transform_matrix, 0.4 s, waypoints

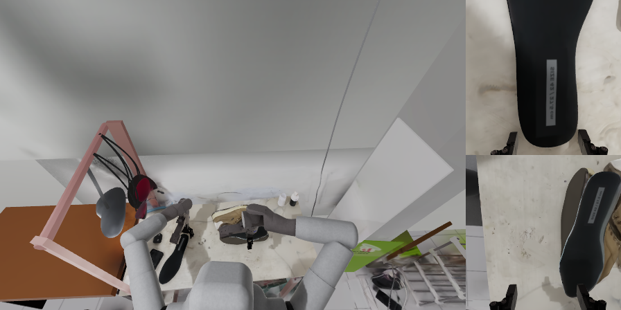R 324 -102 236, 6 3 -100, 99 8 7, 69. L 447 274 16, -18 13 -97, 24 97 9, 70. Camera -63 -34 1227, 71 -1 -71, -3 -100 -2
right matrix: -0.078 0.995 0.064 0.324 0.997 0.077 0.031 -0.102 0.026 0.067 -0.997 0.236; gripper: 0.069
left matrix: -0.952 0.243 -0.185 0.447 0.220 0.966 0.133 0.274 0.211 0.086 -0.974 0.016; gripper: 0.070

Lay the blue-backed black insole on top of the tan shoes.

right matrix: -0.079 0.995 0.066 0.324 0.997 0.077 0.031 -0.102 0.026 0.068 -0.997 0.236; gripper: 0.070
left matrix: -0.947 0.244 -0.207 0.441 0.238 0.970 0.054 0.283 0.214 0.001 -0.977 0.013
